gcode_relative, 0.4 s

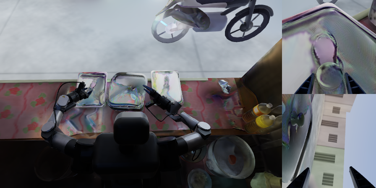R 507 -121 216, 69 73 -4, -9 14 99, 59. L 566 349 90, 72 -45 -52, -54 -84 -3, 44. Camera -139 -49 1292, 48 -3 -88, -3 -100 2

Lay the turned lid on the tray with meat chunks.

T1 G91 G1 X0.0 Y0.0 Z0.0 A0.0 B0.0 C0.0 S60.0
T2 G91 G1 X-4.4 Y2.3 Z6.5 A0.0 B0.0 C0.0 S59.7
